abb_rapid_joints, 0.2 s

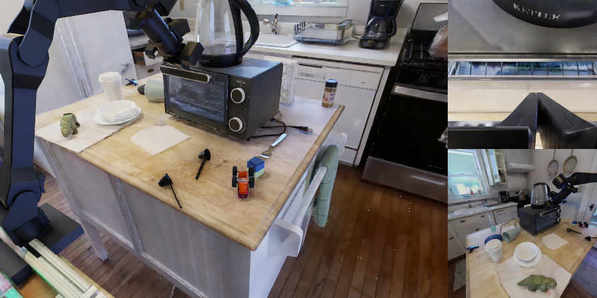R joints -5 114 117 -54 0 0, 516 -48 216, 62 -7 -78, -9 -100 1, 0. Camera -83 -542 419, 71 44 -55, 51 -86 -2
MoveAbsJ [-5.2,114.0,116.8,-54.3,0.4,-0.1], vmax, fine, tool0;
g_MoveTo 0.0;

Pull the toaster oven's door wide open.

MoveAbsJ [-5.2,110.5,111.2,-52.7,0.4,-0.1], vmax, fine, tool0;
